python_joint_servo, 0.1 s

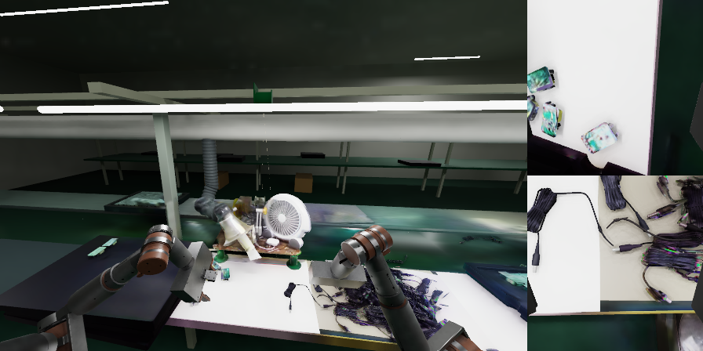R joints -49 86 74 -114 -1 125 31, 634 -214 183, 53 -6 -85, -11 -99 0, 72. L joints -133 -74 137 -117 -34 106 22, 625 190 179, 35 -26 -90, -92 6 -37, 72. Torso joints 433. Base. Camera 132 2 692, 97 1 -25, 1 -100 0
right.servo_j([-0.857, 1.497, 1.294, -1.995, -0.025, 2.176, 0.536])
right.gripper.move(0.072)
left.servo_j([-2.326, -1.299, 2.395, -2.041, -0.598, 1.849, 0.383])
left.gripper.move(0.072)
torso.move(0.433)
base.move(0.000, 0.000, 0.000)

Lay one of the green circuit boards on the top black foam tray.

base.move(0.010, -0.001, 0.003)
